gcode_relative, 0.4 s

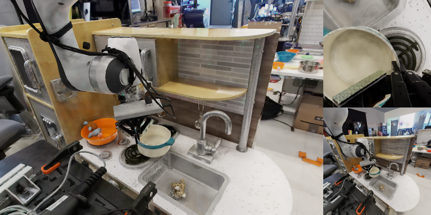R 541 111 86, 0 -1 -100, -82 57 0, 3. Camera 182 -316 502, 67 57 -47, 62 -78 -6

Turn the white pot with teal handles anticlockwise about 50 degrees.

G91 G1 X-14.5 Y1.4 Z0.1 A0.0 B0.0 C9.8 S0.4
